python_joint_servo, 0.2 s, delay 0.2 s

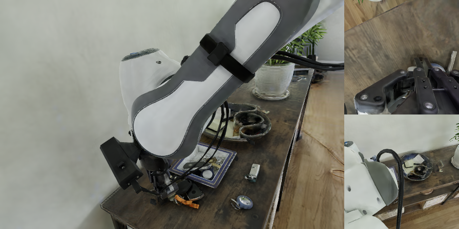R joints 17 42 -6 -96 5 138 123, 660 145 16, -1 0 -100, 91 -42 0, 7. Camera 400 420 427, 54 -71 -45, -82 -57 -8
arm.servo_j([0.303, 0.738, -0.099, -1.676, 0.088, 2.416, 2.153])
arm.gripper.move(0.007)

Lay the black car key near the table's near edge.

arm.servo_j([0.309, 0.659, -0.107, -1.694, 0.079, 2.359, 2.160])
arm.gripper.move(0.000)
